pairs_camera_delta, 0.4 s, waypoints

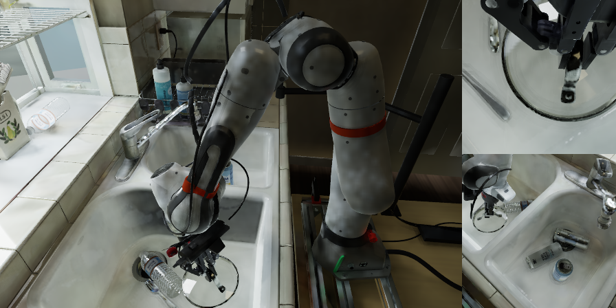R -60 343 875, 32 89 34, 68 -46 57, 17. Camera 657, 0 -80 -60

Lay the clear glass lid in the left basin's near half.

position x=+15 y=+24 z=+28 rotation rx=-1.5 ry=-2.5 rz=-0.1 grip=-10
